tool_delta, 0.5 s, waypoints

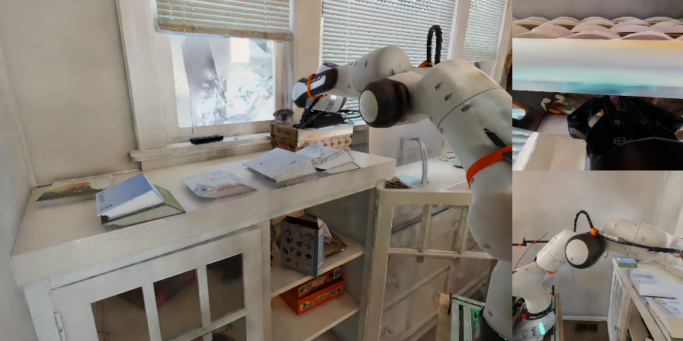R 188 224 1245, -23 85 48, -86 5 -50, 20. Camera 277, -1 27 96, 100 3 0

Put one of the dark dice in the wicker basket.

R500501499500501500516
